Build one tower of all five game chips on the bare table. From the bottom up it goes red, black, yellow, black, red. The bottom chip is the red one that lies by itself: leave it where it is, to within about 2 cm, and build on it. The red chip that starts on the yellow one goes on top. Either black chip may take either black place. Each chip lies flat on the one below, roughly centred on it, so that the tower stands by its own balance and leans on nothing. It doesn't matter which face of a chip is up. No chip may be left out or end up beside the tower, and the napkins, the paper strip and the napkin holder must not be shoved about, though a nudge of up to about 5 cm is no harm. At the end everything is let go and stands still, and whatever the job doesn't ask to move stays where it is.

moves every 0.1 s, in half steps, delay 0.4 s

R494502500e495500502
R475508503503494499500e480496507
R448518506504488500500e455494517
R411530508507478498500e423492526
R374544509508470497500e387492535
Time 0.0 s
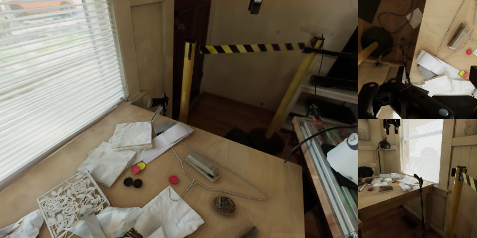C539 R554522401496600497476496403088e659451339

R340562508510462495500e354498544
R312584502510454495500e327508548
R293608492509448493500e305524548
R280634476507442492500e289544546
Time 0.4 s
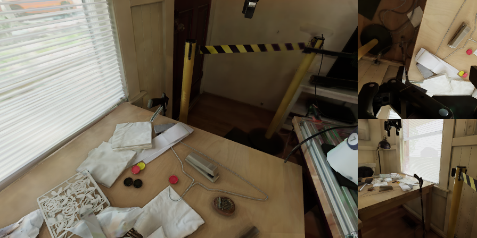C539 R548525400496600499481498402088e654450341

R273658460507440494500e282566541
R333618476503456497500e338558529
R337634462503454497500e340574519
R335652444503448499500e339592510
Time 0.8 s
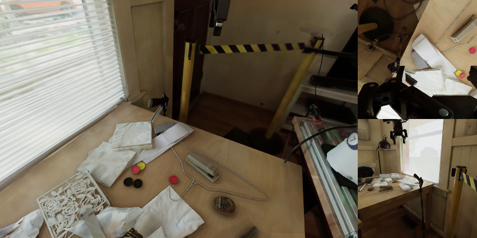C539 R524538398498600504504504400088e634451346

R324686416500442500500e329616504
R364646430498456499500e368596502
R371668417498456499500e368614496
R379682410496452500500e377628491
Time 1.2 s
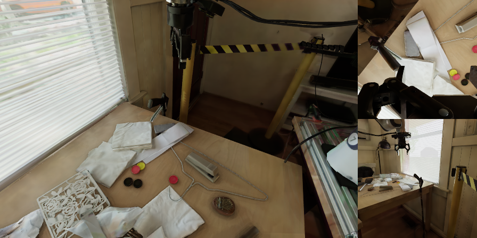C539 R499561390500600506529506404088e608460350

R383704392495448502500e378646482
R395720377492448503500e385658476
R414716380492452503500e401660474
R433694392492458503500e420650475
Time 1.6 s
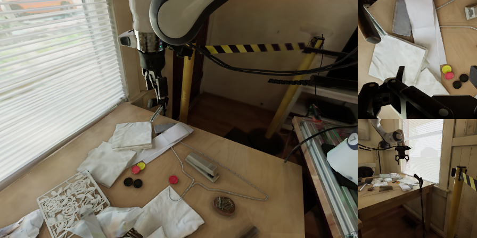C539 R481587377501600507551505414088e589474349

R446660412494466504500e442630479
R457618434494474504500e459604484
R463574458496482505500e474574490
R468534479496488505500e485544494
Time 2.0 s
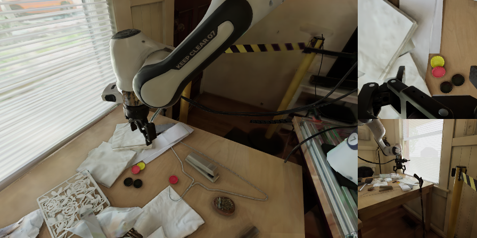C539 R471619358500600504571502430088e574493346

R472508494498494506500
R475496497498496506500
R481494499
R484496498
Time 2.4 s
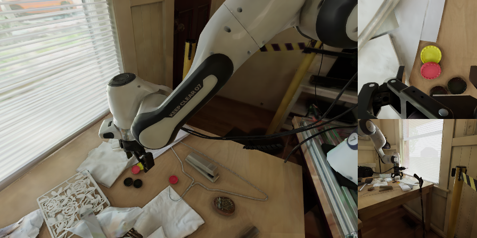C539 R468639347500600502580501440088e567507343

R486498497
R489500500
R491502501
R496502500
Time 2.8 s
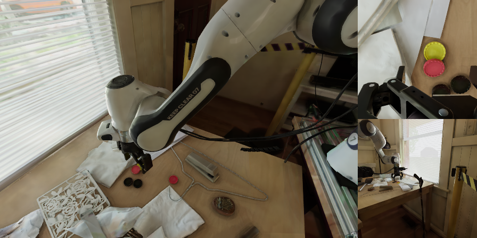C539 R466639347499600501580501440088e567509343

hold
hold
hold
hold
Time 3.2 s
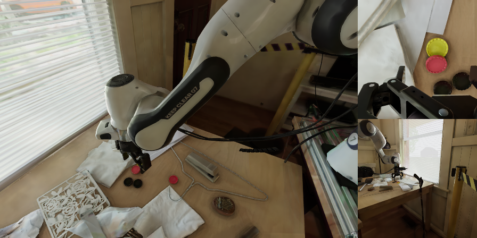C539 R465638347498600500581502441088e567509343

hold
hold
hold
hold
R499504497499500497488
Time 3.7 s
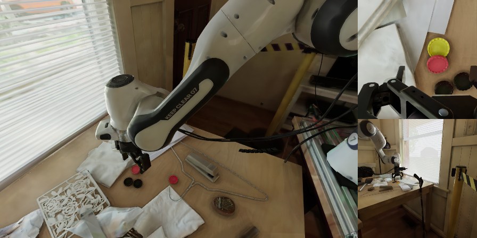C539 R465639347498600501581502441088e566510343

R496508494499500497488
R498512495500500496480
R502514494500500496488
R506514496500500496478
R507512498500500494487
R509512499500502494489
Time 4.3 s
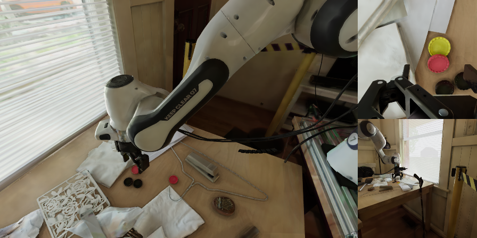C539 R464639347497600501581503441075e566511343

R511514500500502494500
R511510500
R509506499
R507502498
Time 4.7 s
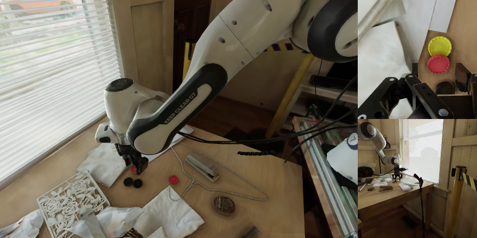C539 R464641346498600501581502441054e566512342

R506498500
R506498500
R506498500
R506500500
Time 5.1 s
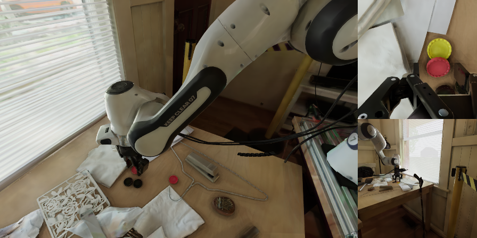C539 R465643346498600501581502441053e566513342

R504500500
hold
hold
hold
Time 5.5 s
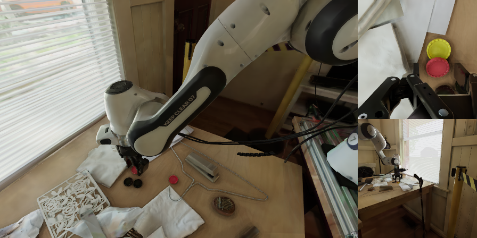C539 R465642346499600501581501441053e566513342

hold
R500500500500500500460
R500498500500500500460
R500498500500500500460
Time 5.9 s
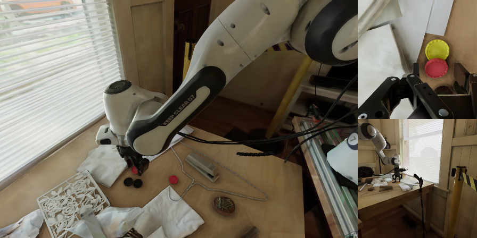C539 R465642346501600501581500441053e566513342

R500498500500500500460
R500498500500500500469
R501498498500500500470
R501484498500500500470
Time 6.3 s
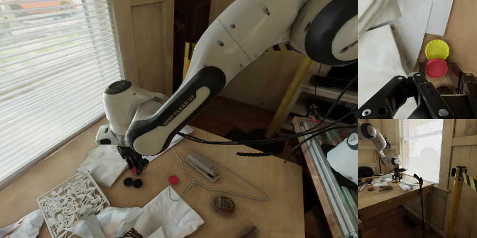C539 R465642346500600501581500441031e565513342

R501468498
R502458494500514500490
R506452491500530500490
R509454482499540502490
R516460476500546500490
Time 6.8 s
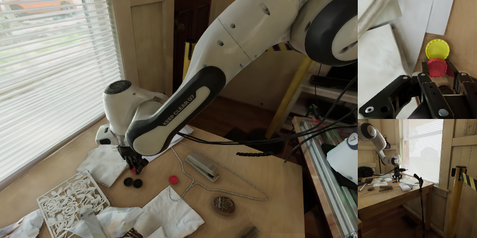C539 R465642346500600501581500441030e566513342

R522468470498548499490
R525474469498550499490
R525480469498550499490
R525484469500550500490
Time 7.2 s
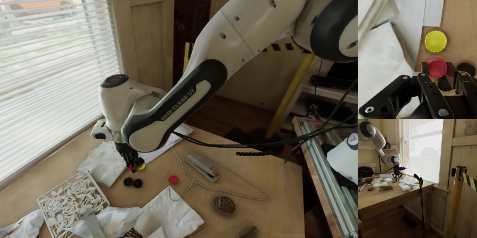C539 R463637344499600500571501430030e566511341

R523488481500536500490
R522492483500532500490
R520494486499532502490
R520496488499532502490
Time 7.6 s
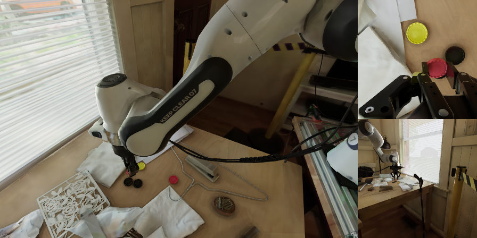C539 R463635338499600500549500413030e567509337

R518494492501522503490
R516496493501522503490
R513500494500524504490
R511504494500526504490
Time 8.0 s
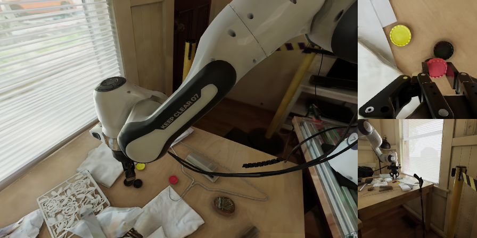C539 R465635335500600500534500406030e567508334

R510506495500524504490
R509504499500516504490
R507502503500510504490
R507502505500506504490
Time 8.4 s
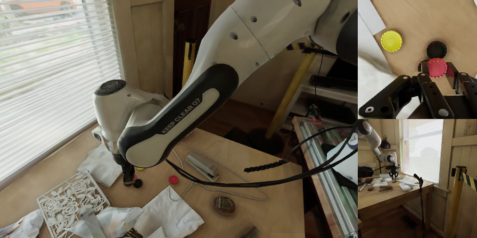C539 R465636333500600500524500403030e567508332

R506500507500502504490
R506500507
R506500507
R507500505
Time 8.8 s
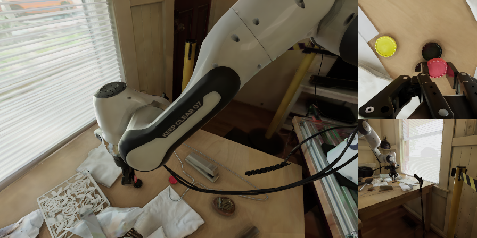C539 R466636332500600500516500401030e567508331

R507496503
R506492500
R504492500
R503494499
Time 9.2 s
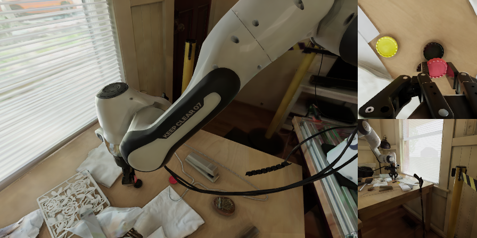C539 R466637333499600500515500401030e567508331

hold
hold
hold
hold
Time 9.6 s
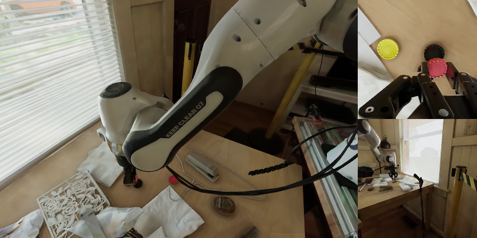C539 R466636333498600500515500401030e568506331

hold
hold
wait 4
R502508501
R506514502
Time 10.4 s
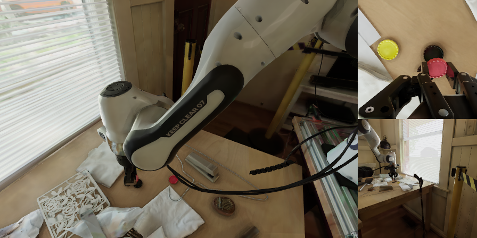C539 R467636333498600500515500401030e568506331

R508518501501500498490
R510522502
R508520501501502498490
R508520501
R506518500501502498490
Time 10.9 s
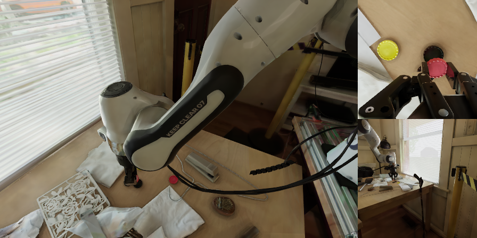C539 R467636333499600500516500401030e568506331

R504514501
R502510501
R500506500
R498504499
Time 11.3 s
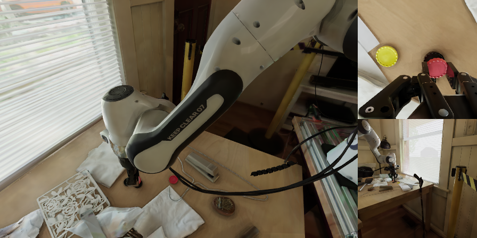C539 R469639333500600500516500401030e568507331

R498504499
R498504499
R498504499
R498504499
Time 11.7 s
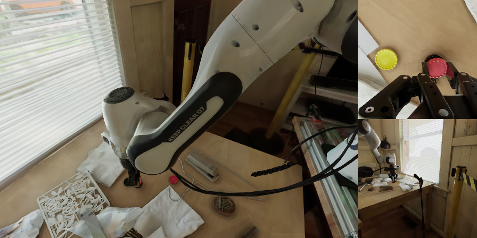C539 R469640333500600500516500401030e568507331

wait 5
R497500501500500500523
R497500501500500500523
R497484501500500500523
R497468501500500500514
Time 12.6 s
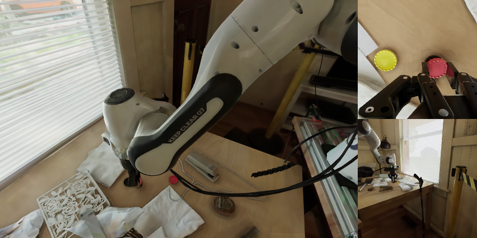C539 R470640333500600500515500401030e567507330

R480464503500504500505
R468462505500508500500
R464466505499508497500
R477478504500506496500
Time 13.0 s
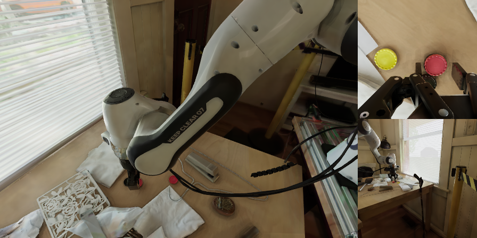C539 R468640333500600500515501401053e567507330

R482500502498506495500
R487518501498506495500
R488526504498506495500
R490524505500504496500
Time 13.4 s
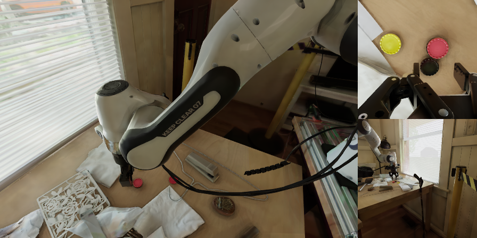C539 R463635334497600501512501401052e567508331

R491520507498504495500
R491516505498504495500
R491514505498504495500
R491512507498504495500
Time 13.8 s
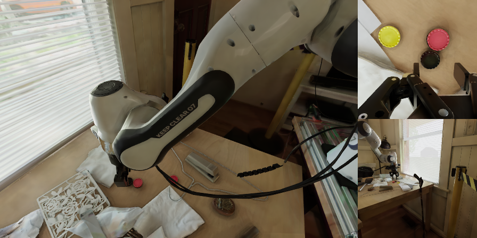C539 R460636333497600501509501400052e566511331

R495508507498504495500
R500504506498502495500
R504500506498502495500
R506498507498502495500
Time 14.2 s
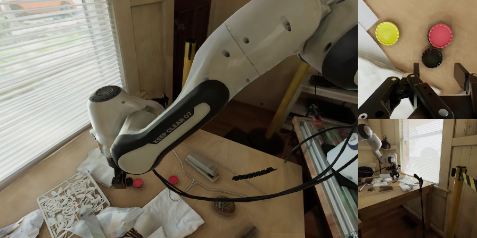C539 R458639333497600501508501400052e565516331

R508498507498502495500
R508498507498500495500
R506498507498500495500
R503498503
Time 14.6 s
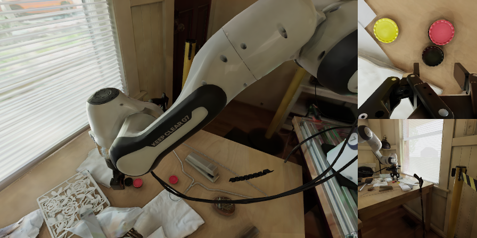C539 R457640333496600501507502400052e565518331

hold
R501502496
R500502494
R501502496
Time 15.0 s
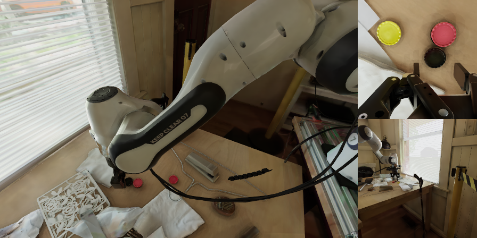C539 R458640335499600501506501400052e565518331

hold
hold
hold
hold
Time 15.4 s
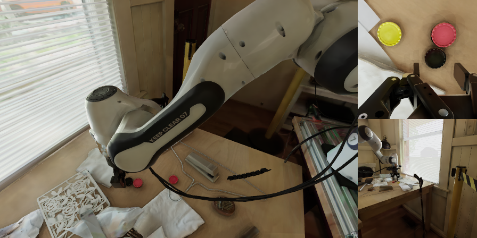C539 R458640334499600501506501400052e565518332

hold
R504504500
R506510500
R510514502501500498500
R512518503
R514518503
